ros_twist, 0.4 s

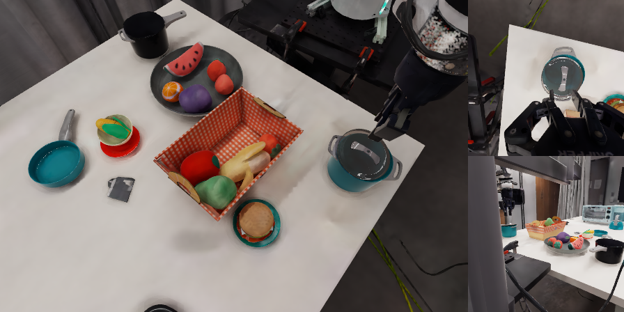R 454 193 164, -1 1 -100, 100 9 -1, 40. Camera 811 119 550, -37 -26 -89, -56 83 0

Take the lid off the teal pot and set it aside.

twist: {linear: {x: -0.001, y: 0.013, z: -0.013}, angular: {x: -0.01, y: 0.00, z: -0.10}}
gripper: {position: 0.040}
